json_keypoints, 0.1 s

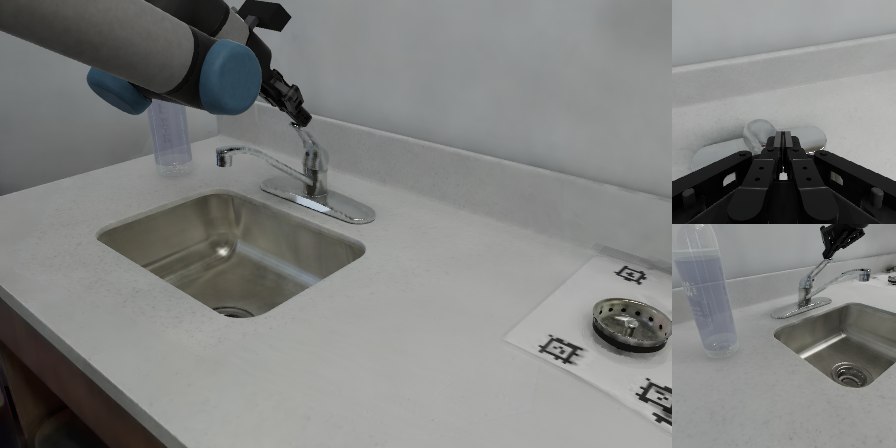R 726 80 174, 67 -19 -71, -28 -96 0, 1. Camera 80 -487 404, 71 55 -44, 61 -79 0
{"arm": {"points": [645.5, 103.3, 259.9, 729.3, 90.4, 174.3, 723.4, 69.9, 174.3]}}

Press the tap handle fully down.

{"arm": {"points": [635.3, 106.6, 256.2, 719.3, 92.8, 171.0, 713.8, 73.6, 171.0]}}
